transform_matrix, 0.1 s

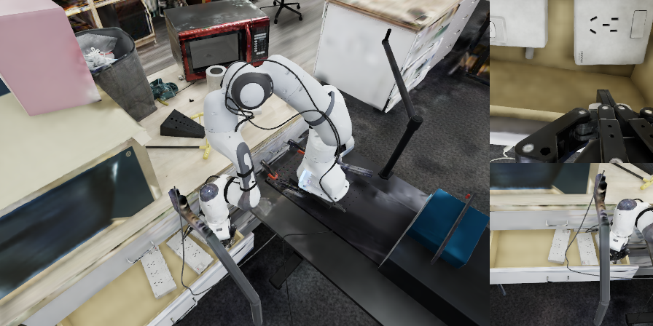R 432 -83 -217, -2 19 -98, -99 -14 0, 0. Camera 760 334 921, -47 -46 -76, -70 71 0
matrix: 0.133 -0.991 -0.025 0.432 -0.973 -0.135 0.187 -0.083 -0.189 -0.001 -0.982 -0.217; gripper: 0.000

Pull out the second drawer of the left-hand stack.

matrix: 0.153 -0.988 -0.016 0.437 -0.964 -0.153 0.217 -0.027 -0.217 -0.018 -0.976 -0.220
